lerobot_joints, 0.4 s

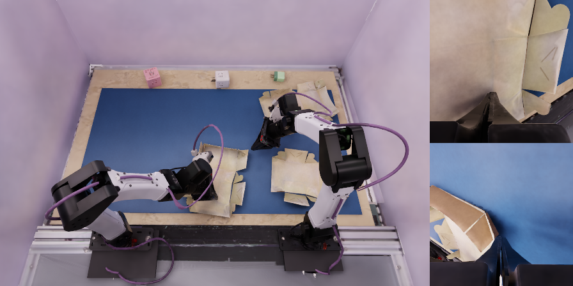R joints 9 105 63 -28 -31 26, 329 -145 47, 19 56 -81, -14 -80 -59, 0. L joints -58 87 34 1 1 -56, 146 3 21, 30 -52 -80, -13 -85 51, 0. Camera -163 6 959, 48 0 -88, 0 -100 0
{"right_j1.pos": 9.3, "right_j2.pos": 105.1, "right_j3.pos": 62.6, "right_j4.pos": -28.1, "right_j5.pos": -31.2, "right_j6.pos": 26.3, "right_grip.pos": 0, "left_j1.pos": -58.4, "left_j2.pos": 86.8, "left_j3.pos": 33.5, "left_j4.pos": 0.6, "left_j5.pos": 1.0, "left_j6.pos": -56.4, "left_grip.pos": 0}

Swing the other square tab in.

{"right_j1.pos": 17.5, "right_j2.pos": 105.2, "right_j3.pos": 62.7, "right_j4.pos": -25.9, "right_j5.pos": -26.3, "right_j6.pos": 33.1, "right_grip.pos": 0, "left_j1.pos": -58.2, "left_j2.pos": 87.2, "left_j3.pos": 33.5, "left_j4.pos": -0.7, "left_j5.pos": 0.0, "left_j6.pos": -56.0, "left_grip.pos": 0}
